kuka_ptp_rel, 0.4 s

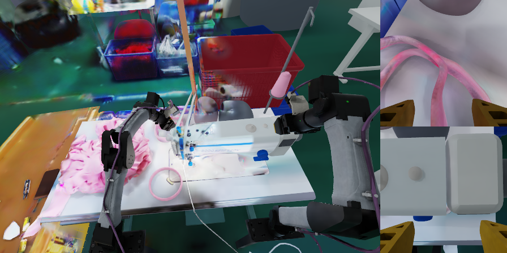R joints -13 77 98 -84 -6 -12, 272 -357 399, 46 0 -89, 0 -100 0, 55. L joints -15 143 126 -47 29 43, 536 79 161, 24 -58 -78, -91 -42 3, 47. Camera -91 11 907, 62 -3 -78, -8 -100 -3

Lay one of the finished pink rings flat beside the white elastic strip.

R: GRIP(55.5)
L: PTP_REL {A1 -0.06, A2 0.83, A3 -0.24, A4 0.98, A5 0.31, A6 0.16}
